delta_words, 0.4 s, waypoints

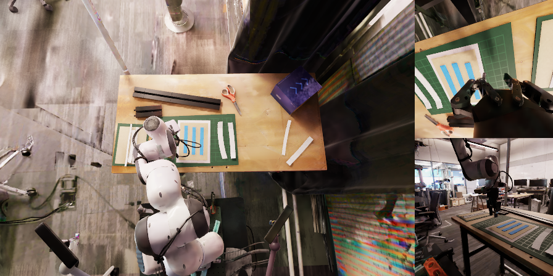R -204 1252 277, 3 100 -1, -97 3 24, 51. Camera 1308, 0 97 24, 100 0 0

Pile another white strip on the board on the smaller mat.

R right 174 up 4 near 16 cw 7 tipleft 2 open 1
